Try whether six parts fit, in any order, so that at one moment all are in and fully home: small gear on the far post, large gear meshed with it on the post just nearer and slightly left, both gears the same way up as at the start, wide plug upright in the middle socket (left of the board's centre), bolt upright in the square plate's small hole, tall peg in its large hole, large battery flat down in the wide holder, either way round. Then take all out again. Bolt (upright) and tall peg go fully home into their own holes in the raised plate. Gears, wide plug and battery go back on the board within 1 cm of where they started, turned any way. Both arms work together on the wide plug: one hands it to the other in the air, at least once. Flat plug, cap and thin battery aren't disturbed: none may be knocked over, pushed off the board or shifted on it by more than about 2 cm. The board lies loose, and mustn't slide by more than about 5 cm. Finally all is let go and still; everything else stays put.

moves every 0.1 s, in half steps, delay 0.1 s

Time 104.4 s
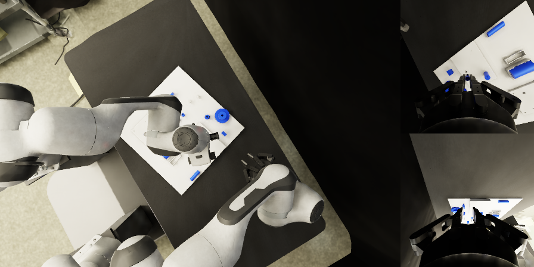C588 R541766237456581539432499426025e467667169 L503776255519598502404519480011e395650254

L514524497
L513520499
L510512499
L509512501
L510514499
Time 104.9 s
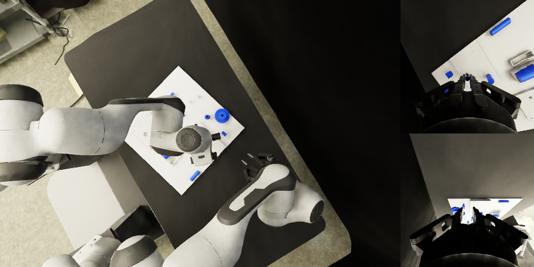C588 R541766237456581539432499426025e467667169 L505780255519598502404519480011e398653255

L510514499
L509510501
L506504502
hold
hold
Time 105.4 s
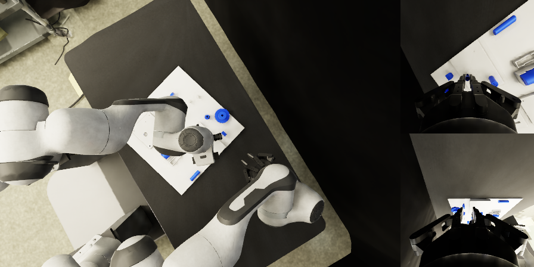C588 R541766237456581539432499426025e467667169 L506783254519598502404519480011e399655255

hold
L501502506503500499490
L502504508504500498490
L501504506
L499506502
L497504501
L500502500
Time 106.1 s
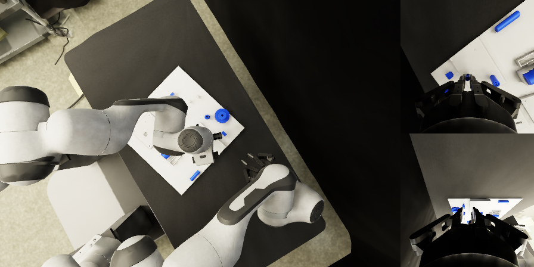C588 R541766237456581539432499426025e467667169 L507784256520598504404520481011e400656254

L498502499
hold
L496502499
hold
L496500499
L496500499
L497500501501500503490
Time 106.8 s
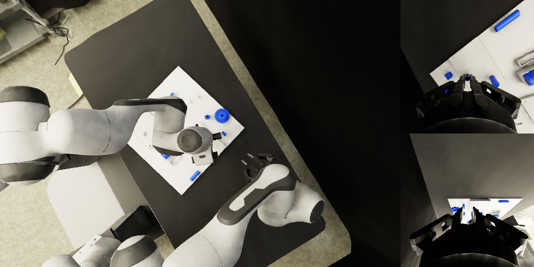C588 R541766237456581539432499426025e467667169 L506784255520598504404520481011e400656254

L498502499498500506490
L500502500497500512490
L503504499496500517490
L503506499495500518490
L504508501495500518490
L503506499497500512490
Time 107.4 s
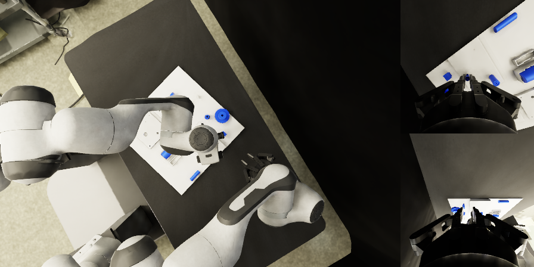C588 R541766237456581539432499426025e467667169 L507785256509600502402509480011e402659255

hold
hold
hold
hold
L500504500498500503490
L502512501497500508490
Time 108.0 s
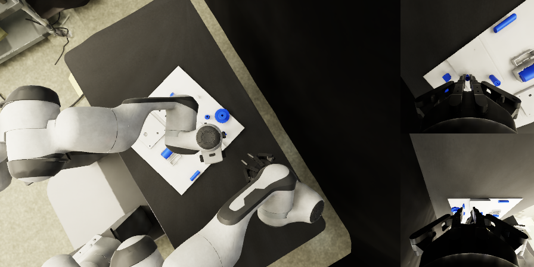C588 R541766237456581539432499426025e467667169 L507786256505600501402505480011e404661256

L503514499497500508490
L503512499
L500504500499500502514
L500502500500500500514
L500502500500500500514
